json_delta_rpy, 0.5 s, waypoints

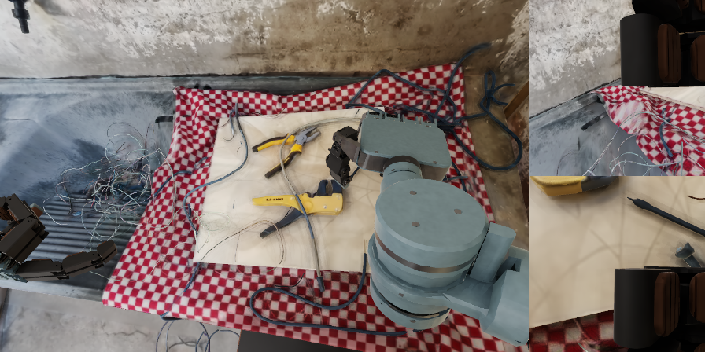R 521 -63 142, -30 22 -93, -79 49 37, 82, tips -75 -63 116, -94 -152 119, -77 -176 113, -14 -81 61, 5 -92 53. L 362 428 205, 93 2 -35, 2 -100 -2, 147, tips -81 47 121, -118 210 87, -92 222 82, -12 82 61, 8 92 53. Camera 292 -9 604, 39 21 -90, 16 -97 -16

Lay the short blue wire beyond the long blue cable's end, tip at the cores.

{"right": {"position": {"x": -6.9, "y": -0.5, "z": -1.0}, "rotation": {"roll": 0.1, "pitch": 0.2, "yaw": 7.2}, "grip": 0.55, "thumb": {"thumb_x": 0.3, "thumb_y": 0.1, "thumb_z": 0.0}, "index": {"index_x": 0.0, "index_y": -0.1, "index_z": 0.0}, "middle": {"middle_x": 0.1, "middle_y": 0.3, "middle_z": 0.1}, "ring": {"ring_x": 0.0, "ring_y": -0.2, "ring_z": 0.5}}, "left": {"position": {"x": -0.1, "y": 0.0, "z": 0.0}, "little": {"little_x": 0.0, "little_y": 0.1, "little_z": 0.2}}}
